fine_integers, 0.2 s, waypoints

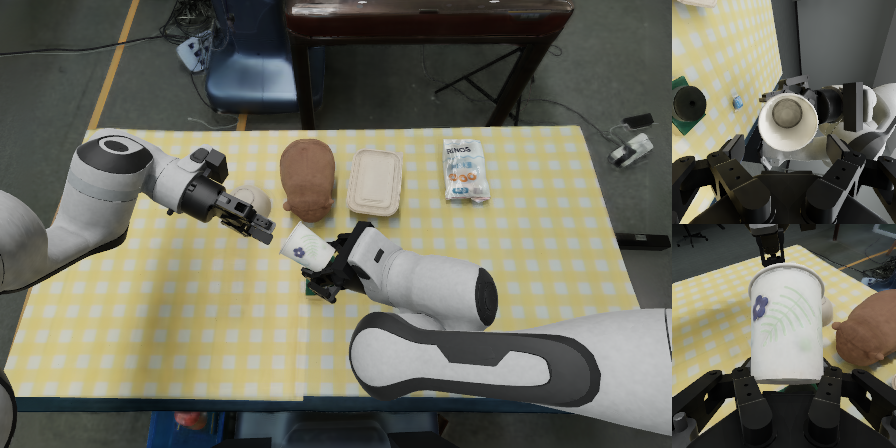R 442 -4 198, 37 69 -62, 85 -52 -7, 50. L 480 78 248, -43 -86 -26, -15 -22 96, 85. Camera 234 -42 864, 39 0 -92, -3 -100 -1
44207,-412,19817,-21680,-11667,-9903,4958,48004,7836,24782,17922,-4552,-3067,8498

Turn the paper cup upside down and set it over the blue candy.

43183,-2207,20698,-22392,-7834,-8005,4963,49907,11468,25760,18504,-4584,-3315,8490
